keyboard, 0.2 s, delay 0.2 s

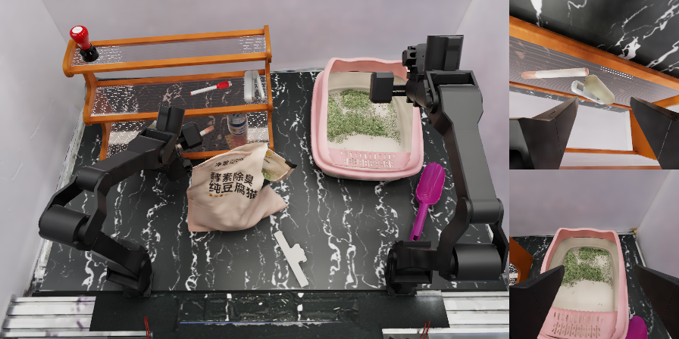R 304 659 622, 2 62 78, 100 0 -2, 86. L -276 865 623, -22 73 64, -91 8 -41, 61. Camera 951, -4 85 53, 100 4 0

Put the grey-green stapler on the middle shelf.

L> r1 x1
